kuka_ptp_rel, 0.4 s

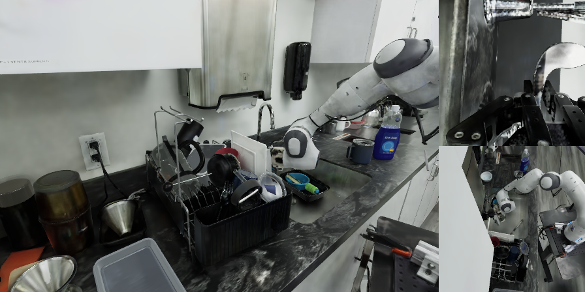R joints -62 70 37 -88 115 140 -86, 748 -300 213, 99 11 -13, 13 1 99, 16. Camera 244 552 622, 55 -76 -35, -81 -58 -1

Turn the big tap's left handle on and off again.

PTP_REL {A1 0.69, A2 0.29, A3 0.63, A4 -0.49, A5 12.91, A6 -0.62, A7 -9.78}
GRIP(0.0)
